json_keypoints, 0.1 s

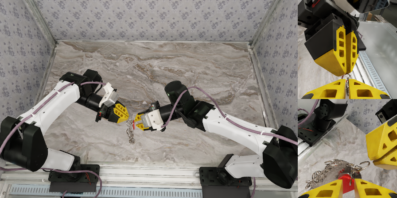R 142 41 220, -16 91 -38, 78 35 52, 11. L 152 81 243, -33 -91 -26, -94 28 20, 1. Camera -163 -17 925, 50 3 -87, 3 -100 -1
{"right": {"points": [161.0, -68.6, 265.8, 129.9, 35.4, 212.3, 154.3, 46.3, 228.5]}, "left": {"points": [191.3, 189.9, 274.7, 142.4, 83.9, 245.0, 161.9, 78.1, 240.9]}}

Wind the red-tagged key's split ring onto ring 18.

{"right": {"points": [163.2, -66.9, 267.6, 132.2, 36.9, 213.7, 157.1, 48.1, 230.5]}, "left": {"points": [191.2, 189.8, 274.8, 142.7, 83.7, 245.1, 161.5, 78.2, 241.1]}}
